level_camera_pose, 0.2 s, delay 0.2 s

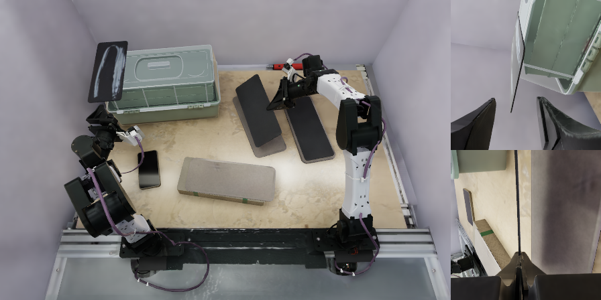R 141 864 651, -82 54 15, 56 81 17, 2. L -405 751 550, 16 0 99, 22 97 -4, 47. Camera 966, -2 88 48, 100 3 0
R535716413418554515556581517002 L399688387516500599522597496047

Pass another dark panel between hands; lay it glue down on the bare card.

R535720409415552510553583516000 L394688388518501598500600499048
